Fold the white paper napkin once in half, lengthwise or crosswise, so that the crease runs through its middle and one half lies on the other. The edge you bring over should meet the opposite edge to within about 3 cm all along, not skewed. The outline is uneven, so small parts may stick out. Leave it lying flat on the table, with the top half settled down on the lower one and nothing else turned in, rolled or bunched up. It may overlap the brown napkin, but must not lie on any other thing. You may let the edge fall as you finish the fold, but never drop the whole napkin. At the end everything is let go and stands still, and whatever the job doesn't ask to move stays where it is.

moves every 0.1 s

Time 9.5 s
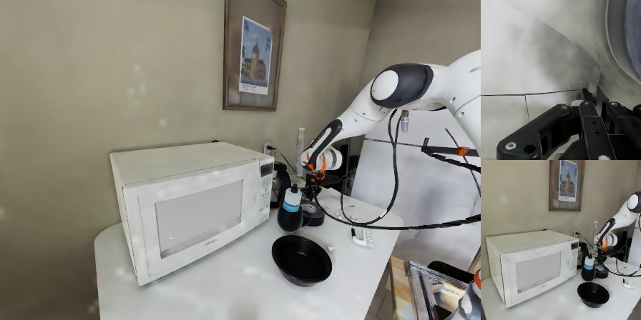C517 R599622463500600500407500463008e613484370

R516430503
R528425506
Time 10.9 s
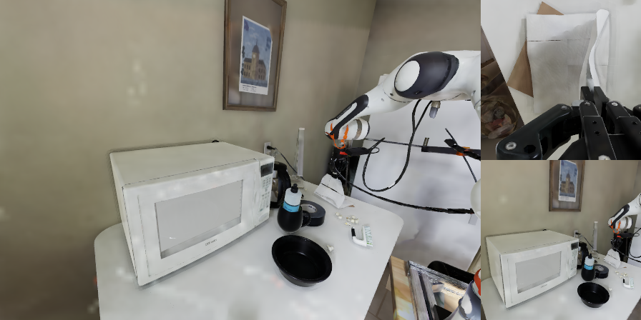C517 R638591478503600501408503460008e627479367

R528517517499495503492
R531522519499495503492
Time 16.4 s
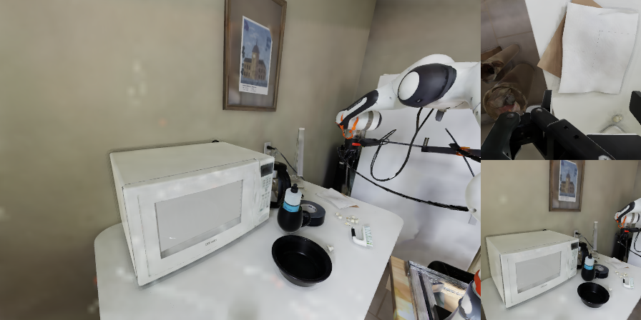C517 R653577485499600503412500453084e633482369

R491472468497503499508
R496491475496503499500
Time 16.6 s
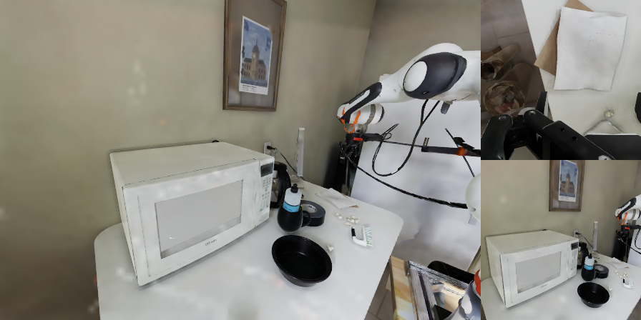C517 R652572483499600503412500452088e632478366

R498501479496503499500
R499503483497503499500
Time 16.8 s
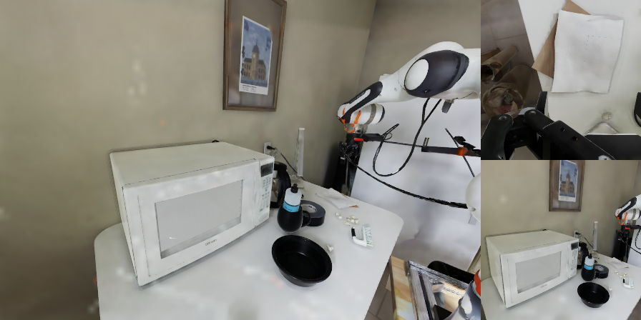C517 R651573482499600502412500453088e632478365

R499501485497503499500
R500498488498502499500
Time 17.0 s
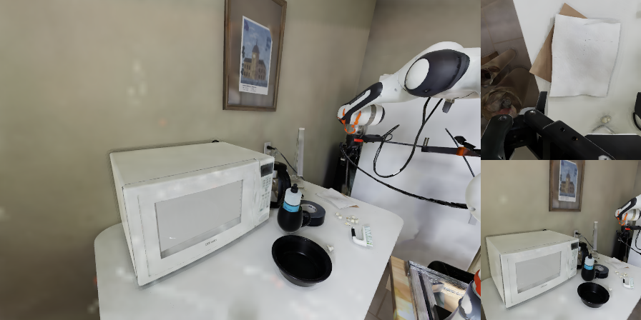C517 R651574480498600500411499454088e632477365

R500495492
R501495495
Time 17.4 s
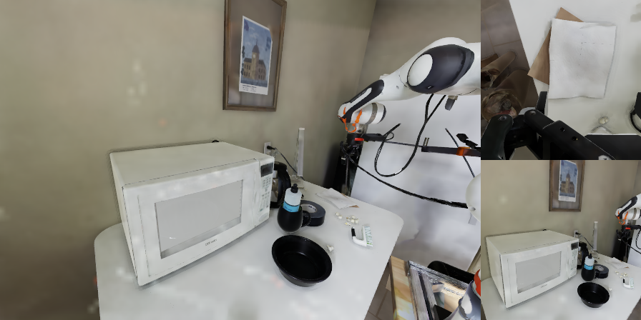C517 R651572478499600500411499455088e632476363

R502501500
R502502501
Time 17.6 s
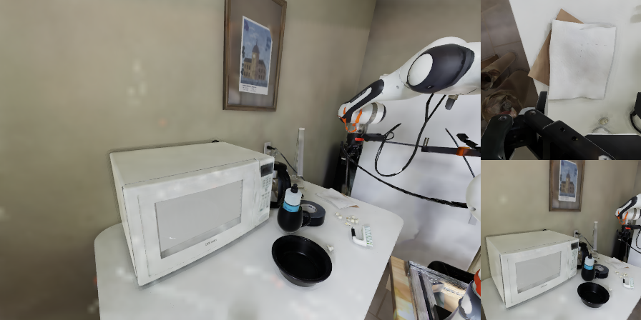C517 R651572478499600500411499455088e632475363

R501502502
R501502502
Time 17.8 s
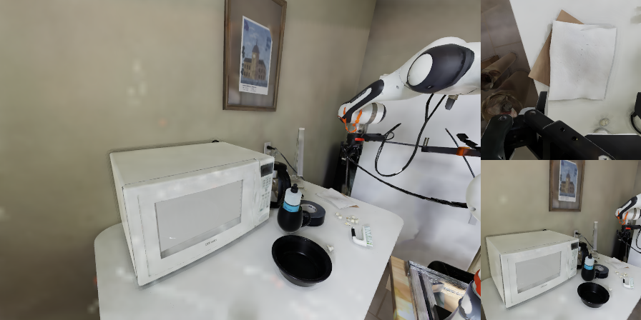C517 R651572478499600500411499454088e632475363

R501501502
R501501502
R500501502
R500501502
R500501502
R500501502
R500501502
R500501502
R500501503
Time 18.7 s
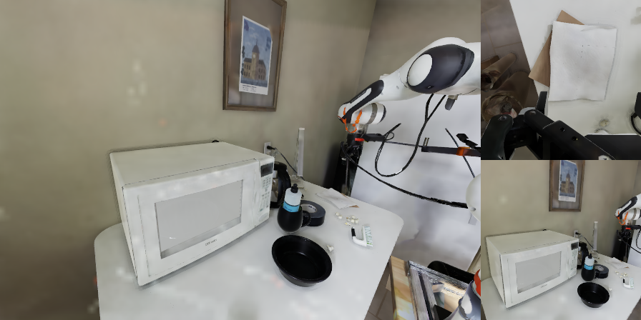C517 R651572478500600499411499454088e632476363

R500500503
R500500503
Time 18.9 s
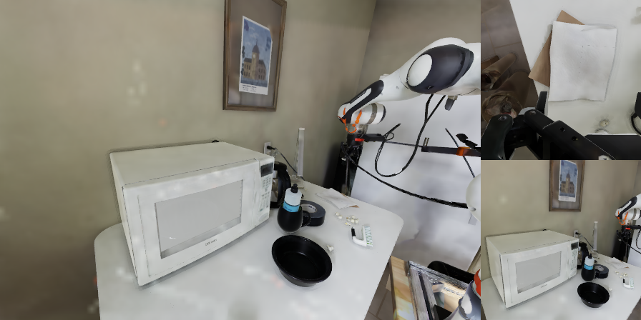C517 R651573478500600499411499454088e632476363

R500499502
hold
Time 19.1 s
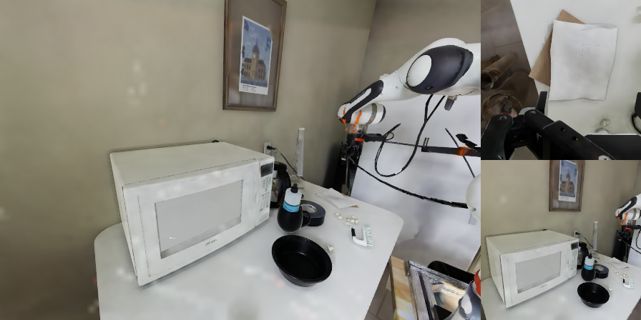C517 R651572478500600500411499454088e632476364

hold
hold
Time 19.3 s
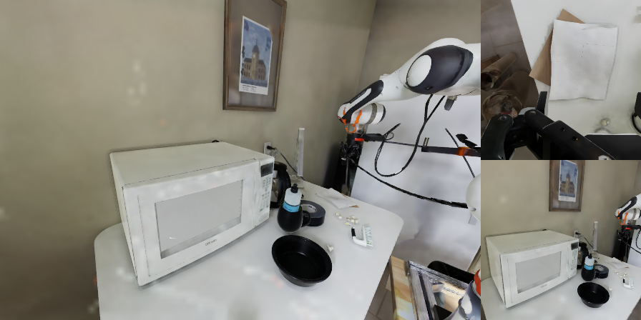C517 R651572478500600500411500454088e632476364

done
